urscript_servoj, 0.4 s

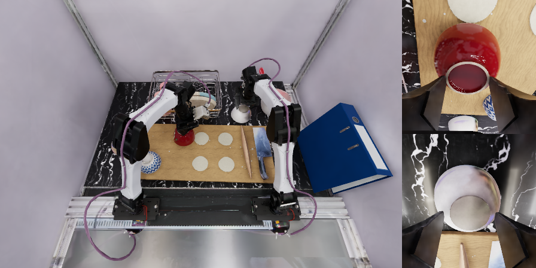R joints 11 136 122 -54 4 9, 515 -217 74, 39 0 -92, 1 -100 0, 71. L joints -29 119 106 -72 13 51, 347 105 116, -2 -23 -97, -99 -16 6, 60. Camera -121 11 854, 51 1 -86, 0 -100 -1
servoj([0.1837, 2.3743, 2.1239, -0.9413, 0.0687, 0.1563]) # right
rq_move(47) # right
servoj([-0.5057, 2.0763, 1.8487, -1.2542, 0.2194, 0.8879]) # left
rq_move(80) # left

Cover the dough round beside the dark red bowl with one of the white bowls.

servoj([0.1843, 2.3558, 2.0759, -0.9007, 0.0702, 0.1567]) # right
rq_move(50) # right
servoj([-0.6367, 2.2086, 2.1131, -1.3144, 0.1791, 0.7286]) # left
rq_move(127) # left
